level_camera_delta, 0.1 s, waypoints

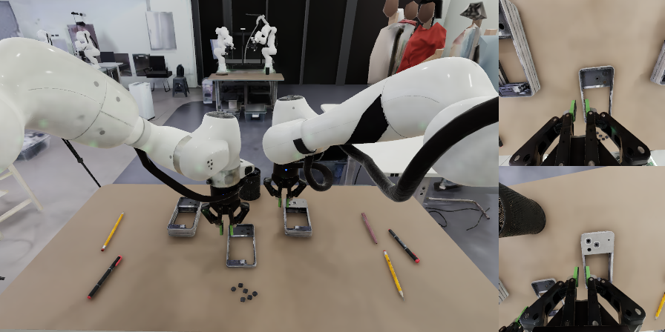R 111 522 752, 1 100 5, 99 0 -11, 14. L -66 536 635, 0 100 2, 100 0 3, 18. Camera 585, 0 46 89, 100 0 0

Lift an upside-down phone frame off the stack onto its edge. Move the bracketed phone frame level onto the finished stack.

R508499505501496500500 L505500495501500500501
